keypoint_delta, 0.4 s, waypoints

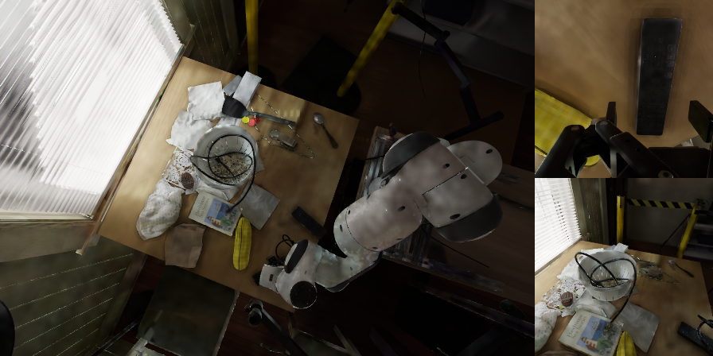R 47 1010 -194, -16 99 -1, 51 7 -86, 69. Camera 1101, 1 99 16, 100 -1 0

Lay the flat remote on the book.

R489571490516507497518495487
